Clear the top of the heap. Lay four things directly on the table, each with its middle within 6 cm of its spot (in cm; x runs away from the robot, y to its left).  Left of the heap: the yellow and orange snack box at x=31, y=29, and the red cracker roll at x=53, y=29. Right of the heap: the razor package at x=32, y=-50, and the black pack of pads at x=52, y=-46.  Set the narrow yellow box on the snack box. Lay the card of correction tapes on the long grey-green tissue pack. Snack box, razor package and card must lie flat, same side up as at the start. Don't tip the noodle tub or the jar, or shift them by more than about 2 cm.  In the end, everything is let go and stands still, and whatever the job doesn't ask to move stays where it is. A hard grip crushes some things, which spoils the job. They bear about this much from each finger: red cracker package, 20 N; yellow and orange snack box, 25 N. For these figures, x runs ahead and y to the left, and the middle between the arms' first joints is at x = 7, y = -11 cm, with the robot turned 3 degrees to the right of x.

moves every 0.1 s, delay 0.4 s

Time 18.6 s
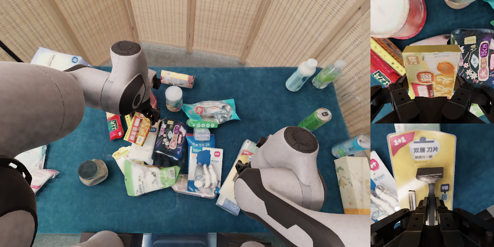C568 R552689271493599488583499444011e565546195 L461687327497599487593498464069e437551246

R533499495 L493471494500499500500
R543499491 L486461487
R548499488 L479453480499499501500
R535499490 L479460481
R534499490 L472469474500499502500
R535500489 L466480466
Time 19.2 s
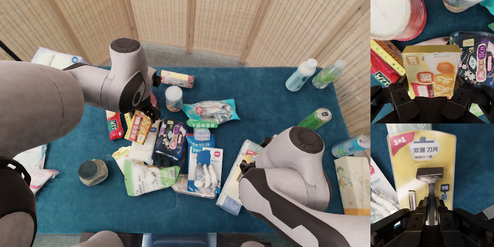C568 R557689271494599488582498443011e566546194 L462685328498599487594497465069e437550245

R541500488500499502490 L460487459500499501500
R535500489e504502492 L465490463
R537503490 L463490461500498501500
R538505491 L462491461
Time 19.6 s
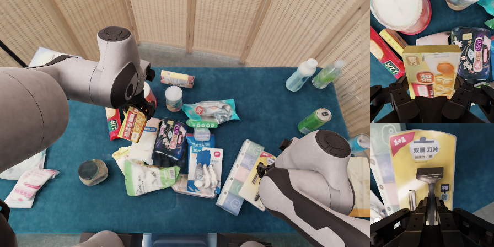C568 R569689269494599488582499443011e567546190 L458675326498599487594498466069e437547236

R543508491 L459492458
R535508493 L467493465
R528516495 L466493464501499500500
R521525496498498499490 L466493463
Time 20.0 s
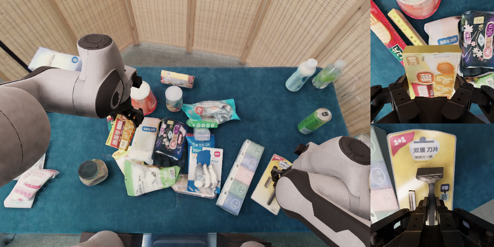C568 R580689266492599489581500442011e568547189 L448674318497599486595498468069e436546228

R518534497497498498490 L462494460501499501500
R515532496496498498490 L469494466
R511532496495498499490 L467494464502499501500
R507530497496498499490 L465494463
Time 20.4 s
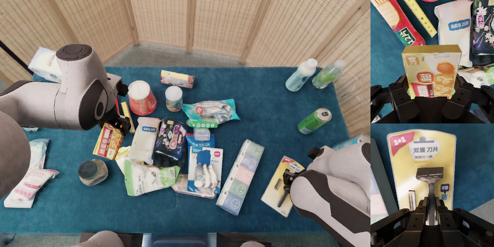C568 R588690264490599492581503441011e569547188 L439673310497599485595498470069e435545221

R506528500497498500490 L460495459502499501500
R506523501497498499490 L467495466
R507524500497498499490 L465495464
R508525500497499499490 L464495463501501503500
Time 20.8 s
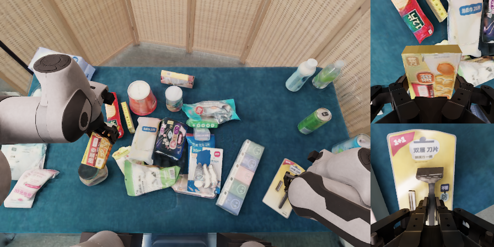C568 R590696263492599491581502442011e570546198 L430673303498599485596497472069e435544213

R509527500497499499490 L459496460501500504500
R510523499496498498490 L467496465500500503500
R512522499496498497490 L466496463500500503500
R512520499496498496490 L465495462500501503500
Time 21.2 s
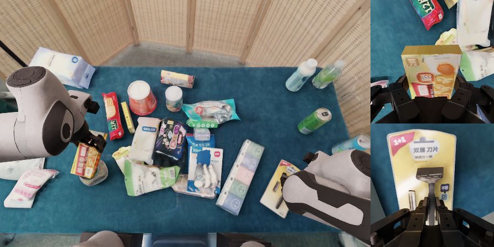C568 R590700263491599491581503442011e570545206 L422673295500599486596496474069e436545206

R512520500497498497490 L460495458500501503500
R512517499497498497490 L468496464
R511514499497498496490 L468498463
R511512499497498496490 L468502461500500503500
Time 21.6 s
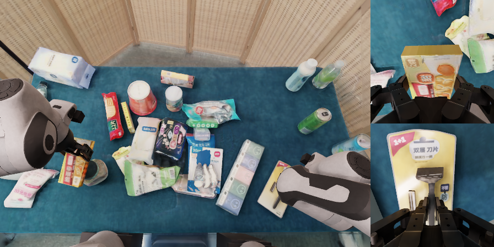C568 R589705264489599491581504442011e569546215 L413673288500599486597497476069e437546200

R509510500497499496490 L466504460
R509509500498499497490 L467514461500499503500
R509508500498499497490 L469523464
R508508499497499497490 L477524471
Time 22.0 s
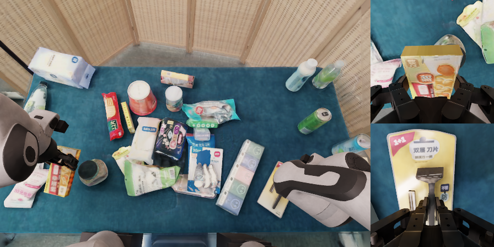C568 R590707263489599491582504442011e568547221 L403673281499599486597497477069e438547195

R507508497497499497490 L485533477500500502500
R505506496497499498490 L489541483
R503504496 L493547488
R501501497 L495552490
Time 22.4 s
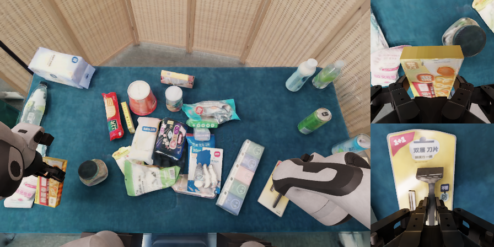C568 R591708264490599491582503442011e567547223 L394677273499599486598499479069e440547194

L497553491497501500500
R500500500 L500500500500500500500
L500500500
R500499500 L499489502
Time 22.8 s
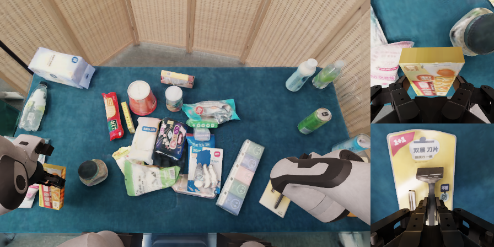C568 R592710264493599488582499443011e566548228 L391686269497599489598500480069e437546200

R500498499 L501489501
R500497499 L504492497
R499496499 L504494496
R499496499 L505494495
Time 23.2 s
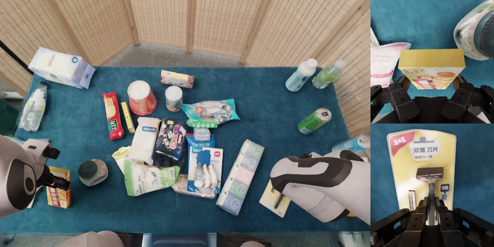C568 R592710264493599488582500443011e566548228 L390693269498599488598500479069e431544211

R499496499 L505495495
R499496499 L505495496
R499496499 L504496496
R498496499 L504498497
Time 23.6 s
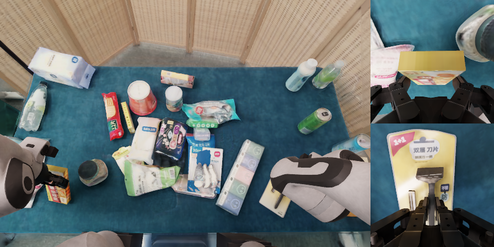C568 R592710264493599488583499444011e566548228 L389692270497599489598500479069e432544210

R497497499 L503500498
R495497500 L502501498
R495497501 L502503498
R494497501 L501503498
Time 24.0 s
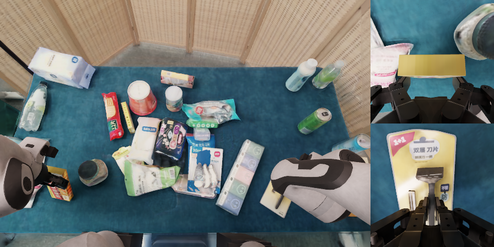C568 R593709264494599488583498444011e566548228 L390691270497599489598501479069e433545208

R495497501 L501503498
R496497501 L501503498
R497498501 L501503499
R498499499 L500503499
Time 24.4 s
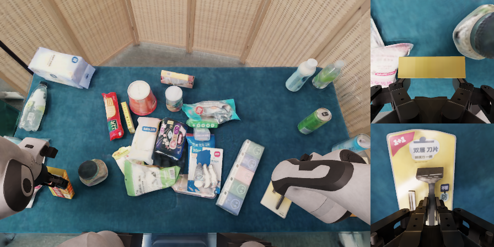C568 R593709263494599487582498443011e566548228 L390690270497599490598501479069e434545206

R499500498 L500502500
R500501498
L498501502
L497500503
